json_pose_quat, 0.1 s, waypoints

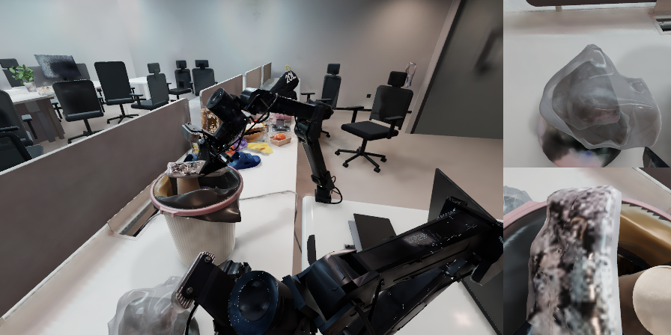R 392 58 308, 52 48 -71, 66 -75 -2, 37. L 280 361 223, 87 -10 -48, -11 -99 1, 87. Camera 148 523 599, 18 -86 -49, -98 -21 0
{"right": {"position": [0.392, 0.058, 0.308], "rotation": [0.144, -0.865, -0.325, -0.354], "gripper": 0.037}, "left": {"position": [0.280, 0.361, 0.223], "rotation": [0.032, 0.861, -0.044, 0.506], "gripper": 0.087}}

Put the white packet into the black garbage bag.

{"right": {"position": [0.396, 0.066, 0.273], "rotation": [0.118, -0.883, -0.331, -0.312], "gripper": 0.000}, "left": {"rotation": [0.032, 0.862, -0.045, 0.504], "gripper": 0.088}}
